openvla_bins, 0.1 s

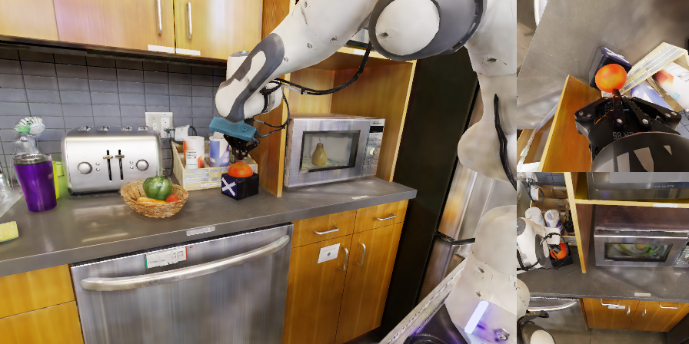R -59 -57 904, -5 73 68, -93 -29 24, 0. Camera 349, 5 -96 -28

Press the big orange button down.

128 130 129 128 128 128 1
